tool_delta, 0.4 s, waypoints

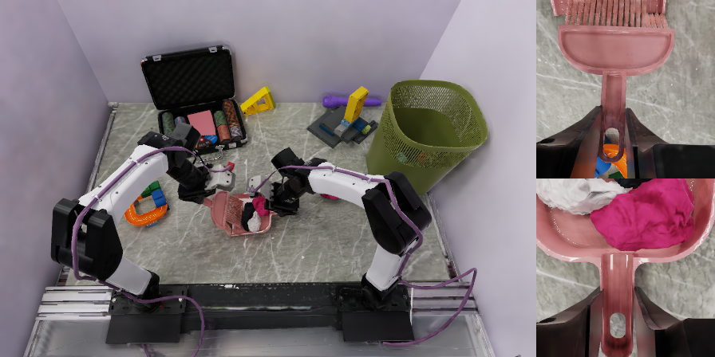R 60 899 437, -44 90 1, 0 -1 100, 26. L -164 806 429, 44 90 -1, -4 1 -100, 21. Camera 947, 2 85 52, 100 -3 0

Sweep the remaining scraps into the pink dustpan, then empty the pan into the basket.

R504499499501503501474 L503485471500502496479
